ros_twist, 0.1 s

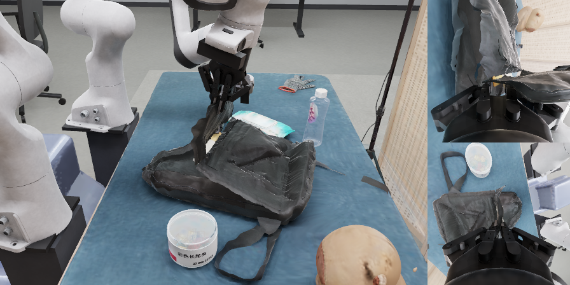R 393 -72 234, -22 6 -97, -92 31 23, 7. L 375 56 91, -6 -87 -49, 0 -49 87, 27. Camera 466 -835 601, -9 85 -52, 99 11 0

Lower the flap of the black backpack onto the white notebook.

right_twist: {linear: {x: -0.006, y: 0.005, z: 0.000}, angular: {x: 0.00, y: 0.00, z: 0.00}}
right_gripper: {position: 0.000}
left_twist: {linear: {x: -0.015, y: 0.059, z: -0.012}, angular: {x: 0.24, y: -0.32, z: 0.22}}
left_gripper: {position: 0.027}
